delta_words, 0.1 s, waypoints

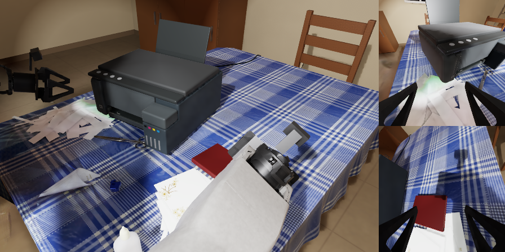R 166 412 449, 25 59 77, 67 46 -58, 89. L -385 376 764, 85 29 43, 46 -3 -89, 89. Camera 504, 0 57 82, 100 0 0

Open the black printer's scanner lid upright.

R tipaway 0 L right 7 up 10 away 56 tipaway 2 cw 9 tipright 2
